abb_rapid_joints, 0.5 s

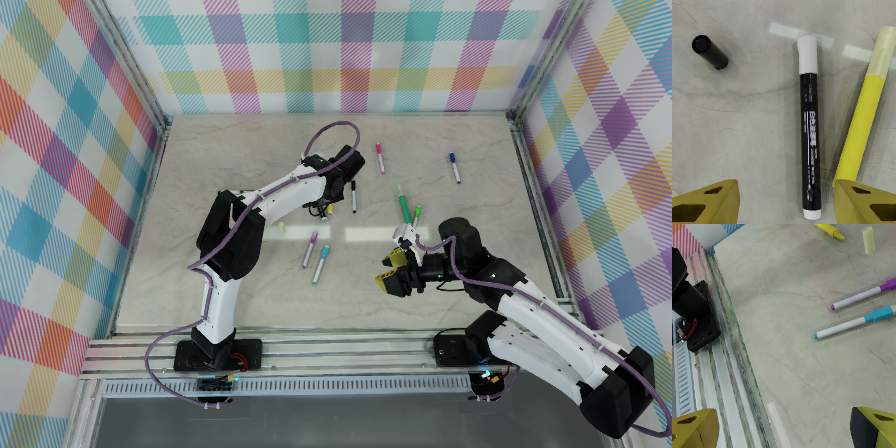R joints 37 42 28 -22 -39 4, 138 -78 178, 15 88 -46, 84 -36 -41, 56. L joints -41 117 94 -52 -30 -53, 390 77 98, 48 23 -85, 30 -95 -9, 40. Camera -188 32 982, 48 -1 -88, -2 -100 0
T_ROB_R: MoveAbsJ [36.8,42.1,28.5,-21.8,-38.9,3.6], vmax, fine, tool0;
T_ROB_R: g_MoveTo 56.1;
T_ROB_L: MoveAbsJ [-40.9,116.9,94.1,-52.4,-29.8,-53.3], vmax, fine, tool0;
T_ROB_L: g_MoveTo 39.9;

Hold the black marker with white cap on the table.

T_ROB_R: MoveAbsJ [36.9,42.1,27.7,-19.0,-38.2,3.9], vmax, fine, tool0;
T_ROB_R: g_MoveTo 55.3;
T_ROB_L: MoveAbsJ [-41.6,116.7,91.0,-45.7,-31.1,-55.2], vmax, fine, tool0;
T_ROB_L: g_MoveTo 41.2;
